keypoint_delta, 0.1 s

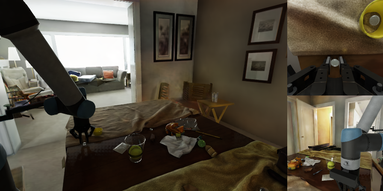R -336 449 687, 0 100 -1, 95 1 31, 17. Camera 478, 0 26 96, 100 1 0

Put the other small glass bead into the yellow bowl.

R521458547518501507486501497
